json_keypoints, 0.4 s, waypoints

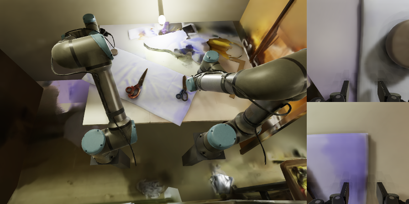R 400 -302 24, 0 0 -100, -51 -86 0, 44. L 753 401 25, 0 0 -100, -50 -87 0, 45. Camera -193 23 980, 46 -1 -89, -4 -100 -1
{"right": {"points": [400.0, -302.3, 144.3, 416.4, -275.0, 24.3, 383.9, -329.7, 24.3]}, "left": {"points": [752.4, 400.8, 145.0, 736.5, 372.9, 25.0, 768.9, 428.9, 25.0]}}

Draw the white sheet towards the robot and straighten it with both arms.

{"right": {"points": [399.9, -302.4, 141.3, 416.4, -275.0, 21.3, 383.7, -330.2, 21.3]}, "left": {"points": [752.2, 400.4, 142.7, 736.4, 372.7, 22.7, 768.8, 428.4, 22.8]}}
